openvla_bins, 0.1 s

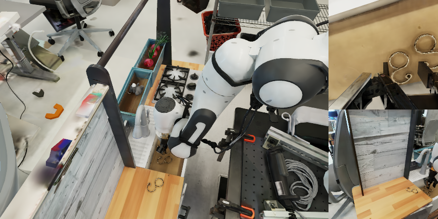R 12 175 1007, 3 56 83, -48 73 -48, 48. Camera 945, 0 -64 -77

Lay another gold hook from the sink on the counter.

128 128 128 128 128 128 138
